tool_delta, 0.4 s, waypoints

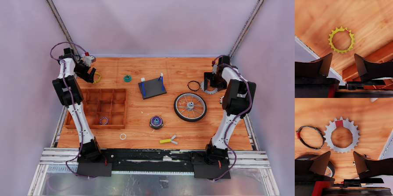R 403 900 603, 2 94 34, 100 0 -7, 83. L -418 891 696, 31 87 37, 79 -2 -61, 81. Camera 936, -2 86 51, 100 2 0

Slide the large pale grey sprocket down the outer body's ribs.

R488500514500497500499 L501500501500499500501
